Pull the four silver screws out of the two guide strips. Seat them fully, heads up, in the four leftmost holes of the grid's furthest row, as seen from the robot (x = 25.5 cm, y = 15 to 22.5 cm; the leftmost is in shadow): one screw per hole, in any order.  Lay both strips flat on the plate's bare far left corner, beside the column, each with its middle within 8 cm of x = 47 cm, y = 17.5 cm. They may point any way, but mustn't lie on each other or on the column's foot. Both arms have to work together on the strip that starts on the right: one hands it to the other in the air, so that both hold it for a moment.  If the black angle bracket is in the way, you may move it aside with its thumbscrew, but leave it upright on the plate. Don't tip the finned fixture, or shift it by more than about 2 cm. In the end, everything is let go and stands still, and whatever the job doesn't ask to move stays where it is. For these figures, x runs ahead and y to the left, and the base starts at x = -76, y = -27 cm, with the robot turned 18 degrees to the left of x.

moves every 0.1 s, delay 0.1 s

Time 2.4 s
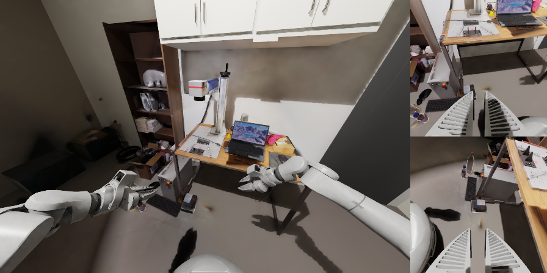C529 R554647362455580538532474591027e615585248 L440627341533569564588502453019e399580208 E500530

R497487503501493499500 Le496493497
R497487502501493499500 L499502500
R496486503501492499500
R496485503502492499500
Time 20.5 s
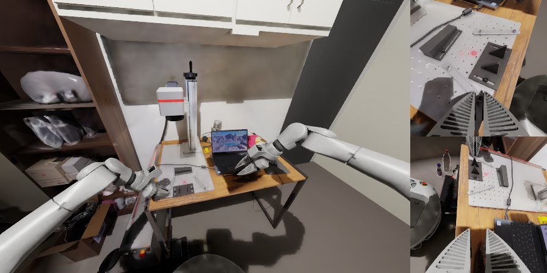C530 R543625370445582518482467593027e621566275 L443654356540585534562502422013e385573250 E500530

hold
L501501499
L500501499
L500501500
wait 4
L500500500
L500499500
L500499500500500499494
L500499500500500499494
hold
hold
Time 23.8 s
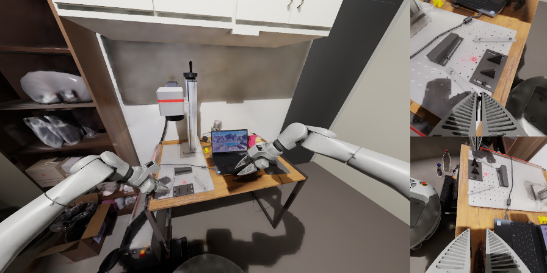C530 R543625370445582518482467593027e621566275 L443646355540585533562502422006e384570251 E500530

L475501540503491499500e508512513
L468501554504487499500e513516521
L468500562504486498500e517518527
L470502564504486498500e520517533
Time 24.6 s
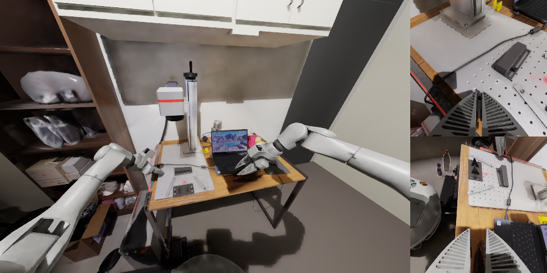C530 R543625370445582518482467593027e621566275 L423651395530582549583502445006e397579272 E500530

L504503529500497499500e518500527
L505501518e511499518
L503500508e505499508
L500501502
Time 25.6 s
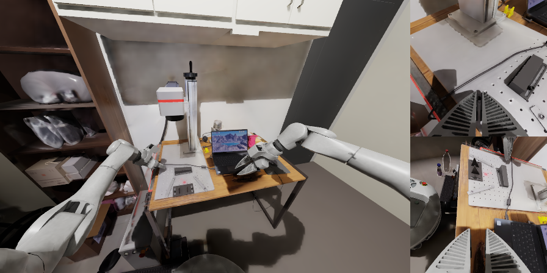C530 R543625370445582518482467593027e621566275 L424651403529582549585502447006e402580280 E500530

hold
L499502500
L499504500
L498505500
L497504501
L498503501
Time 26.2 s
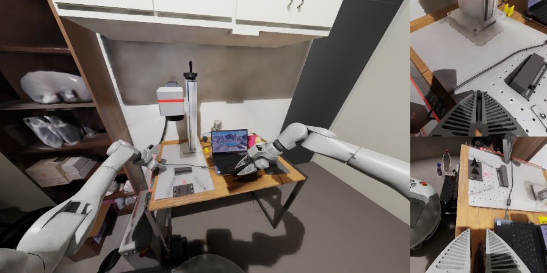C530 R543625370445582518482467593027e621566275 L424653403529582549585502447006e402580280 E500530

L499503501e496495501
L499502501e496495501
L494501500
L497501500
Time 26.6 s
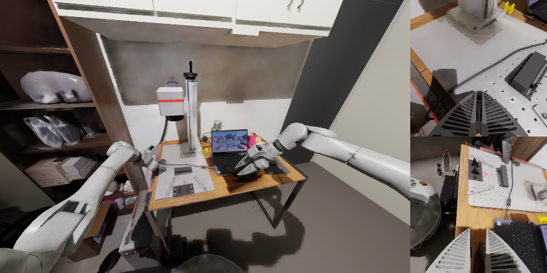C530 R543625370445582518482467593027e621566275 L424654403529582549585502447006e401579280 E500530

L498501500
L498502500
L498503499
L499503499
L500502500
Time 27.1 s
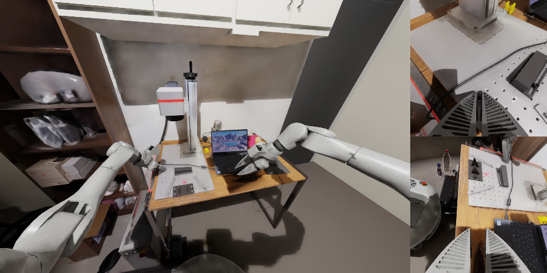C530 R543625370445582518482467593027e621566275 L423654404529582549585502447006e401579280 E500530

L500502501
L501501501
L500501501
Le497495502
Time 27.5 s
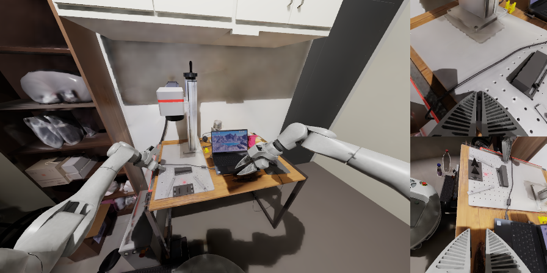C530 R543625370445582518482467593027e621566275 L423655404529582549585502447006e401579280 E500530

L499500500e496495501
L497499498
L497500497
L498500498
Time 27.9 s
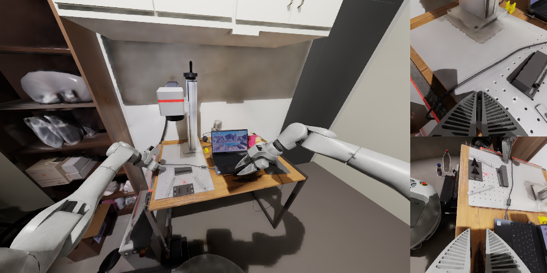C530 R543625370445582518482467593027e621566275 L423655404529582549585502447006e400578280 E500530

L498500498
L498500498
L498501499
L498501499
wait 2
L500501500498499501500
L501501502497499502500
L501501502
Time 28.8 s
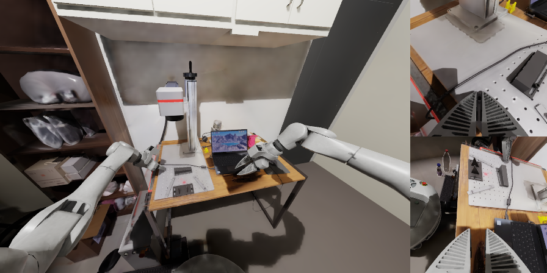C530 R543625370445582518482467593027e621566275 L423655403528583549585502447006e400577280 E500530

L501499502
L501499501500500500514
L501499501500500500512
L500500502500500501508
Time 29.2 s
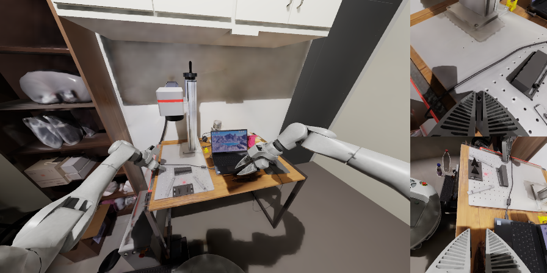C530 R543625370445582518482467593027e621566275 L423655403528584547585501448013e401577282 E500530

L499500502
L500500502
L500500502
hold
L500495502
L501490502
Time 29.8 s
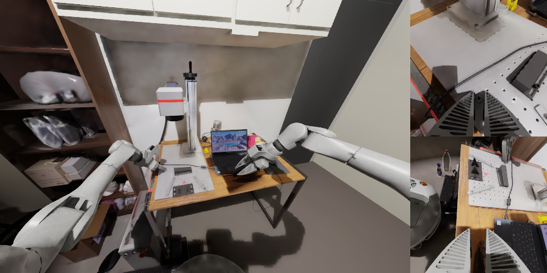C530 R543625370445582518482467593027e621566275 L423655403527584547585501448017e400576282 E500530

L502471502502501499500
L503455502503501498500
L501468502
L502488502
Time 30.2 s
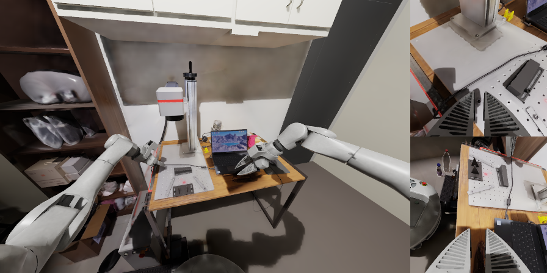C530 R543625370445582518482467593027e621566275 L423644404528582549585502448017e399574282 E500530

L503497501
L503497501
L503497501
L503497501
L502498501
hold
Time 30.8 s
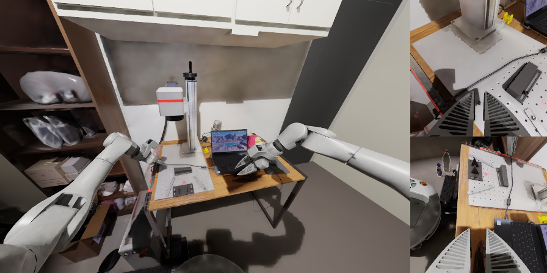C530 R543625370445582518482467593027e621566275 L423643404529582549585502448017e398574282 E500530

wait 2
L512503491500506502500e495498495
L541514464499520504500e484493484
L562530432496530504500e477489475
L548531431495524503500e480489477
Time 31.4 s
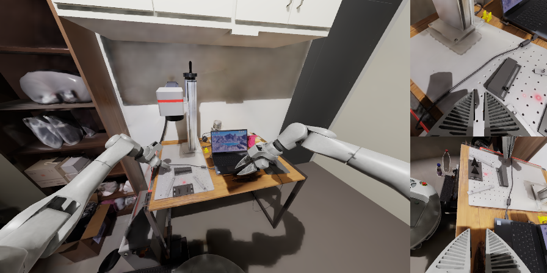C530 R543625370445582518482467593027e621566275 L437646394536583541573502432017e395572279 E500530

L516517465498510502500e490494487
L498506492
L498503499
hold
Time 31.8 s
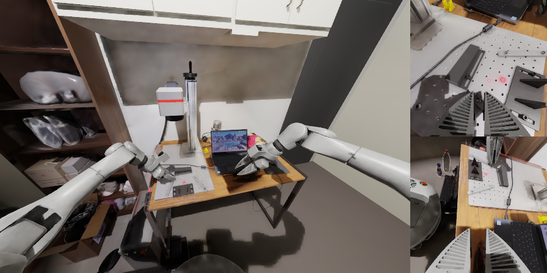C530 R543625370445582518482467593027e621566275 L446652381541585533562501422017e391569274 E500530

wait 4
L499501501500500500506
L499502501500500500506
L499503500
L499504500
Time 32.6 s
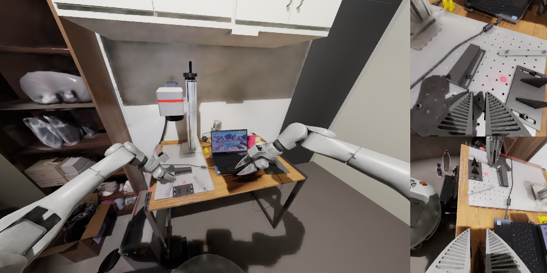C530 R543625370445582518482467593027e621566275 L445652381540585533562501422022e391570274 E500530

L499504500
L499504500500500500492
L499504500500500500492
L499505500
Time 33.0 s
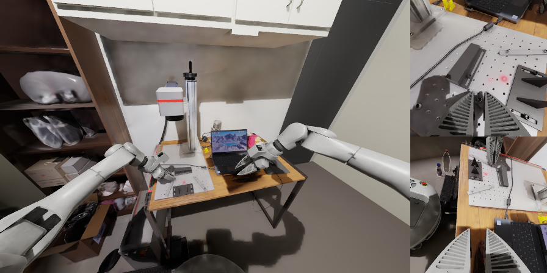C530 R543625370445582518482467593027e621566275 L445653381540585534562502421015e391570274 E500530

L499504500
L500504499e499496502
L500504499e499496502
L497501501
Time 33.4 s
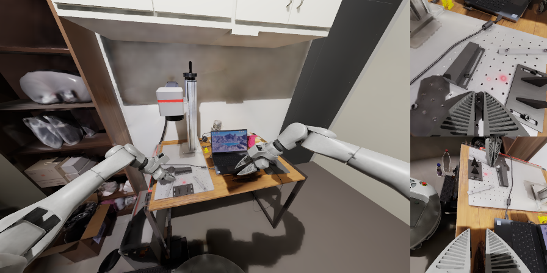C530 R543625370445582518482467593027e621566275 L446655381541585533562501422013e391570273 E500530

L498501501
L498502501
L498502501
hold
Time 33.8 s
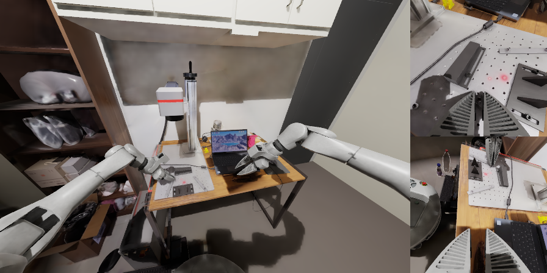C530 R543625370445582518482467593027e621566275 L445655381541585534562501422013e390569274 E500530

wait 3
L499500499
L498499498
L498499499499500500493
L500500499499500500493
hold
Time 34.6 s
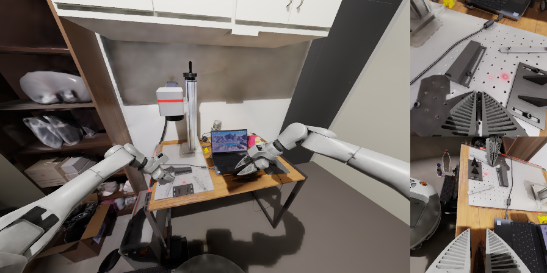C530 R543625370445582518482467593027e621566275 L445655381540585533562501422007e390569274 E500530

hold
hold
L501498499500500500506
L500496499
L500492500
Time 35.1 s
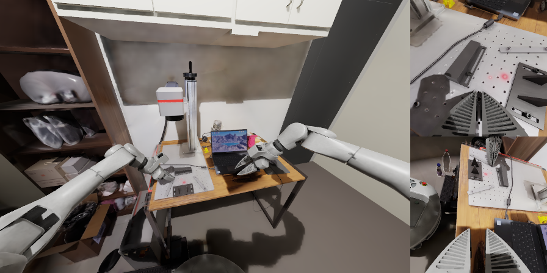C530 R543625370445582518482467593027e621566275 L445654381540585533562501422006e390568274 E500530

L500491500
L502483502
L503476503
L502482503
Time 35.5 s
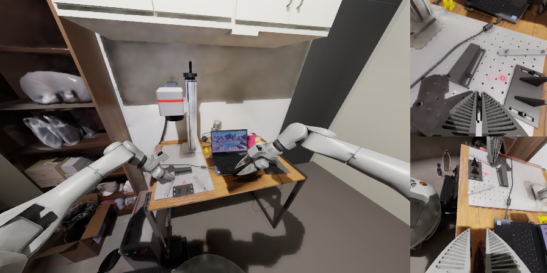C530 R543625370445582518482467593027e621566275 L445650380540586533562501422006e390567274 E500530

L501492502
L501497500
L501498500
hold
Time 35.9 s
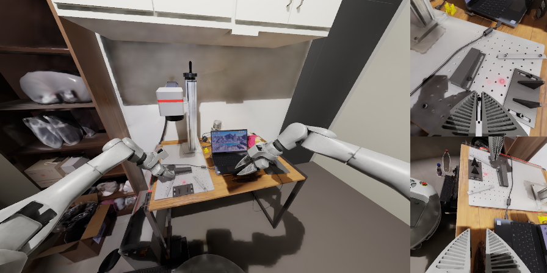C530 R543625370445582518482467593027e621566275 L445647381540586533562501422006e389566275 E500530

hold
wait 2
L495500510501497500500e503503502
L483500534503489499500e510510508
L468504555505480498500e518517515
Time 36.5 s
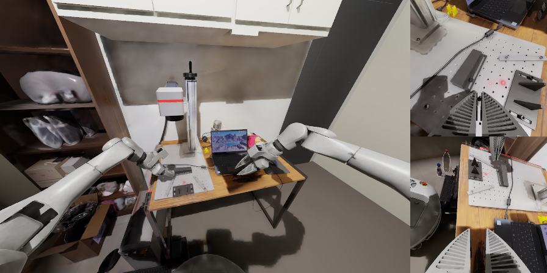C530 R543625370445582518482467593027e621566275 L444647384539585535565502424006e390567275 E500530

L465510557504477497500e523520518
L472517543501480497500e524518519
L485515525499487498500e519512515
L496507510499495499500e509505508
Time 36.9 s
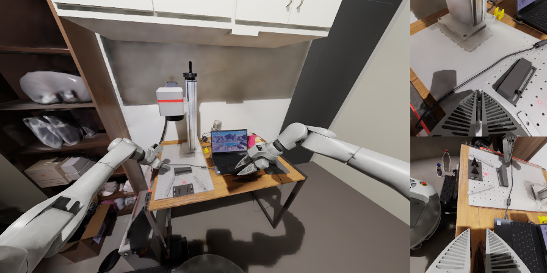C530 R543625370445582518482467593027e621566275 L430651404529582549584502447006e398574281 E500530

L499502504
L498501502
L498501501
L498500501
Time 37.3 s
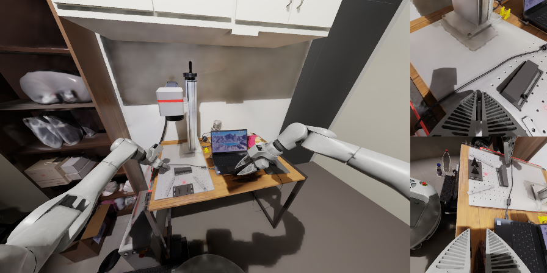C530 R543625370445582518482467593027e621566275 L430652405529582549585501447006e399574283 E500530

L498500501
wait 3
L499503501
L498504501
L498504500
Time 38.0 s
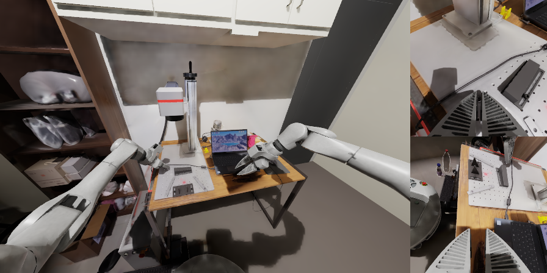C530 R543625370445582518482467593027e621566275 L430652405529582549585501447006e399574283 E500530

L499503500
L499504500
L499505499
L499504499
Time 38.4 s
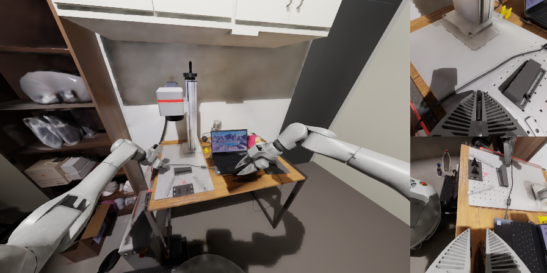C530 R543625370445582518482467593027e621566275 L429653405529582549585501447006e400575283 E500530

L499504499
L499505499
L499504499
L499504499
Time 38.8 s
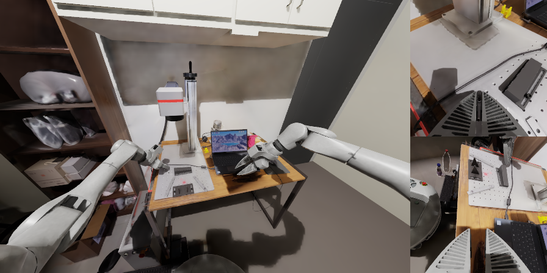C530 R543625370445582518482467593027e621566275 L429654405529582549585501447006e400575283 E500530

L499504499
L499504499
L499504500
L500503501
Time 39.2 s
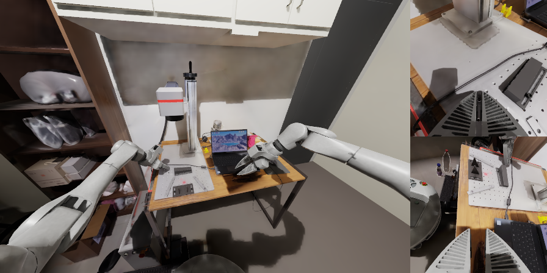C530 R543625370445582518482467593027e621566275 L429654405529582549585501447006e400575283 E500530

L500502501
L499502500
L499502499
L498502498
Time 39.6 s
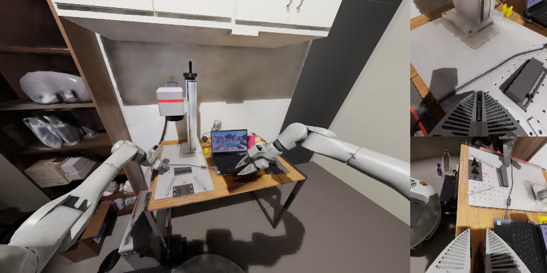C530 R543625370445582518482467593027e621566275 L429655406529582549585501447006e400575283 E500530

L498502497
L498502497
L498502497
L498502497
L499502498
L499501498
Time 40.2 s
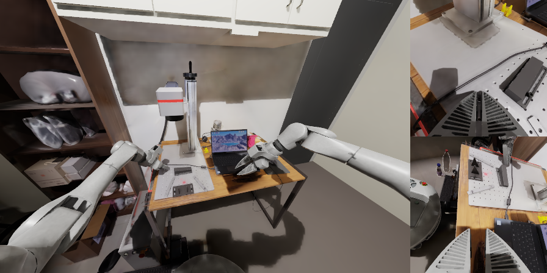C530 R543625370445582518482467593027e621566275 L429655405529582549585502447006e400575282 E500530

L499501499
L499501499
L499501499
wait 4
L501501500499499501500
L501501502497499502500
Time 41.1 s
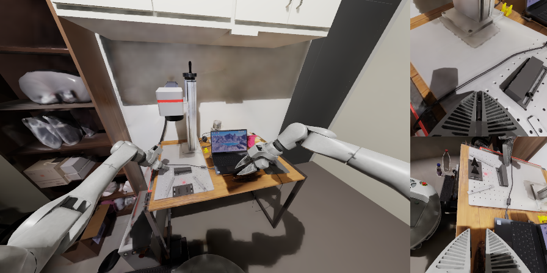C530 R543625370445582518482467593027e621566275 L429655405529582549585502448006e400575282 E500530

L501501502
L501499501
L501499501500500500514
L501499501501500500512
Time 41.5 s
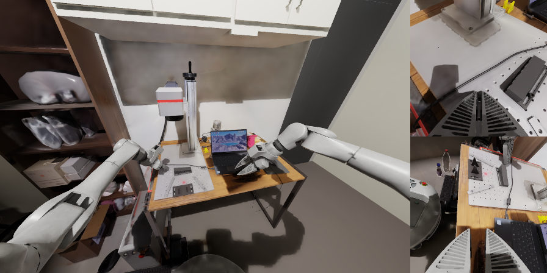C530 R543625370445582518482467593027e621566275 L429655405527584547585501448008e400574284 E500530

L500499502501500500508
L502500501
L502500501
L502500501
L502495501
L501490501
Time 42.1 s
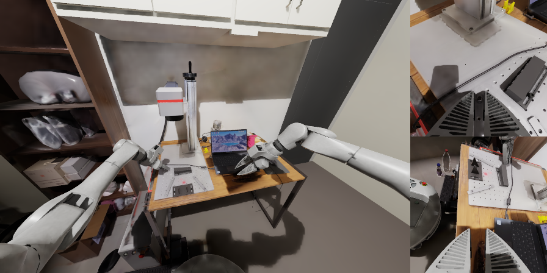C530 R543625370445582518482467593027e621566275 L429655405527584548586502448017e400575283 E500530

L501488501506496498511
L500488501512491496511
L506499493513490494506
L509503490513490493500
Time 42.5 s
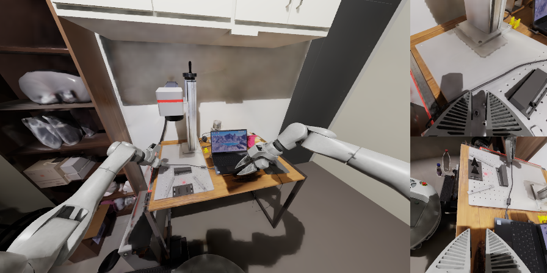C530 R543625370445582518482467593027e621566275 L427648407524576560590505457027e401582275 E500530

L509502492513490493500
L510500493513490493500
L509498494514490493500
L508497494514490493500
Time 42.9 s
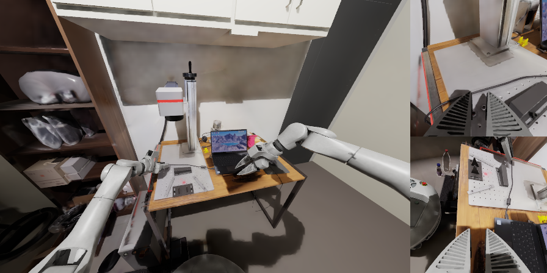C530 R543625370445582518482467593027e621566275 L427646406518558580597505475027e410598257 E500530

L507500495508494495500
L506501497502498497500
hold
L500498501
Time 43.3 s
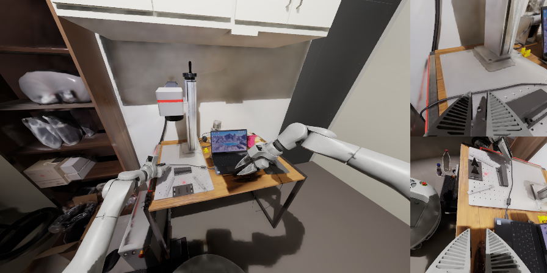C530 R543625370445582518482467593027e621566275 L429647405516551584598502480027e416603249 E500530

hold
hold
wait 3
L501501495e499500495
L504504481500498501500e498501481
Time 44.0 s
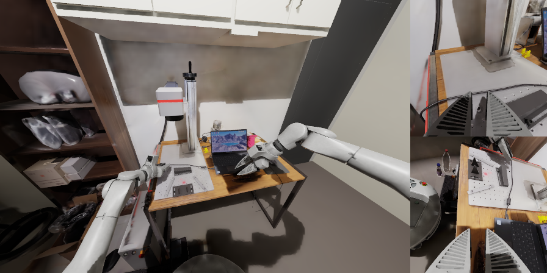C530 R543625370445582518482467593027e621566275 L429646405516551585598502481027e416603247 E500530

L508509462499496502500e498501463
L517514444497496502500e497499449
L522514432496496502500e497495441
L525511426495496501500e497490439
